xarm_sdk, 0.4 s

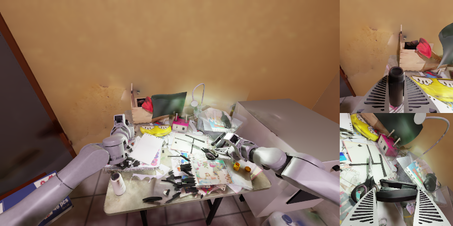R 605 -254 98, 81 17 -56, 53 -62 58, 107. L 662 292 145, 88 21 -42, 23 -97 0, 38. Base. Camera 49 31 648, 83 1 -55, 3 -100 2
right.set_servo_cartesian([604.9, -253.8, 98.0, 133.9, -36.4, 72.2])
right.set_gripper_position(757)
left.set_servo_cartesian([661.5, 291.6, 145.1, 179.4, -65.1, 13.9])
left.set_gripper_position(271)
base.move(0.0, 0.0, 0.0)

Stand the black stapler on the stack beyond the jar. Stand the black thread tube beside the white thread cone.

right.set_servo_cartesian([600.0, -258.9, 99.8, 131.7, -30.0, 81.4])
right.set_gripper_position(684)
left.set_servo_cartesian([640.9, 280.4, 145.1, 179.6, -65.2, 13.7])
left.set_gripper_position(0)
base.move(-0.1, 0.0, 0.0)
